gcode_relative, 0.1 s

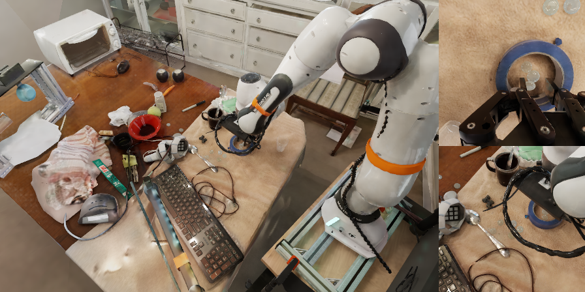R 475 35 35, 0 0 -100, 100 9 0, 30. Camera 37 560 888, 45 -40 -80, -66 -75 0

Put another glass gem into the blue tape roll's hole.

G91 G1 X3.6 Y9.8 Z8.1 A0.0 B-0.1 C0.3 S30.3
